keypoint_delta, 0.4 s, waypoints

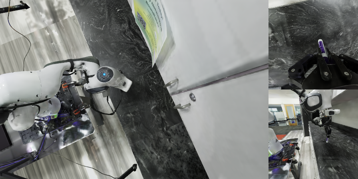R -59 1018 150, 19 98 4, -24 1 97, 18. Camera 1125, 0 99 10, 100 0 0

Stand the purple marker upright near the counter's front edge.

R420502540503499527507498492
